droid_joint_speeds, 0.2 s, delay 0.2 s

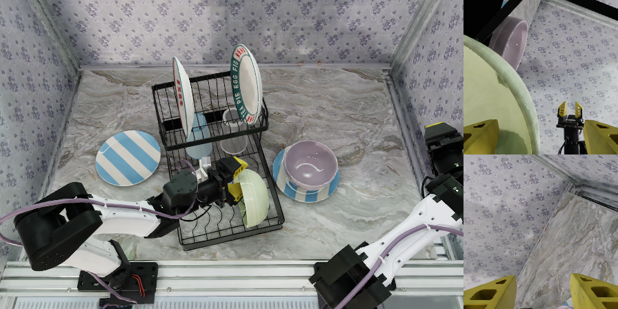R joints -56 48 49 -28 -47 40, 246 -447 296, 94 -10 -32, -33 -46 -83, 38. L joints -56 81 20 53 4 -109, 216 -21 165, 51 -84 -15, 35 5 93, 59. Camera -186 3 947, 51 1 -86, 0 -100 -1

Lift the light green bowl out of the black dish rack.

[0.00, 0.00, 0.00, 0.00, 0.00, 0.00, 0.15, 0.00, 0.00, 0.00, 0.00, 0.00, 0.00, 0.82]
